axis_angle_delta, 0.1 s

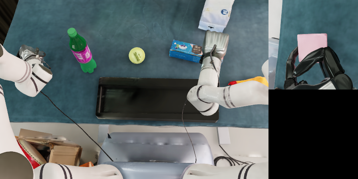R 507 -204 84, 39 30 -87, 91 -29 31, 89, tips -22 73 136, -30 150 143, -31 76 88, -43 83 71, -60 84 59. L 435 481 78, -25 22 -94, 96 18 -22, 70, tips 29 81 129, 47 140 142, 41 79 87, 54 83 72, 65 80 56. Camera -18 -7 835, 43 9 -90, 2 -100 -9

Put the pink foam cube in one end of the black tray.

right rotation: 0.47 0.37 0.80 0.1; gripper: 8.8; thumb: 0.0 0.0 0.0; index: 0.0 0.0 0.0
left position: -1.6 -5.9 1.7; rotation: -0.12 -0.79 -0.60 4.1; gripper: 2.4; thumb: 0.0 0.0 0.0
